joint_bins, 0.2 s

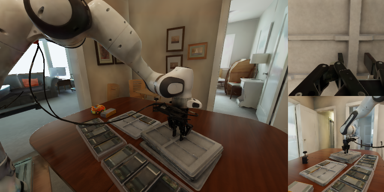R joints -14 41 -5 -93 3 132 -14, 649 -224 64, -3 -1 -100, 10 99 -1, 42. Camera 181 -494 438, 64 72 -29, 74 -67 -2

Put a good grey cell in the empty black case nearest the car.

129 124 128 127 127 124 125 236
